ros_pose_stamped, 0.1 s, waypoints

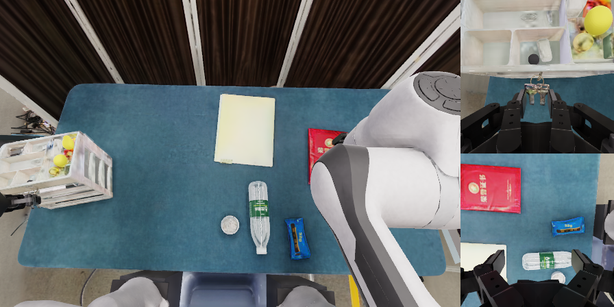R 329 -250 306, -2 -2 -100, -100 -1 2, 85. L 254 505 219, 25 6 -97, 22 -98 -1, 28. Camera 166 -14 856, 36 1 -93, 5 -100 1
right_pose: {position: {x: 0.3289, y: -0.2499, z: 0.3058}, orientation: {x: 0.712, y: -0.702, z: 0.002, w: 0.015}}
right_gripper: {position: 0.0849}
left_pose: {position: {x: 0.2537, y: 0.5050, z: 0.2191}, orientation: {x: -0.986, y: -0.110, z: -0.127, w: 0.018}}
left_gripper: {position: 0.0281}

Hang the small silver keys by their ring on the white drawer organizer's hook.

left_pose: {position: {x: 0.2539, y: 0.5010, z: 0.2092}, orientation: {x: -0.985, y: -0.111, z: -0.132, w: 0.015}}
left_gripper: {position: 0.0002}
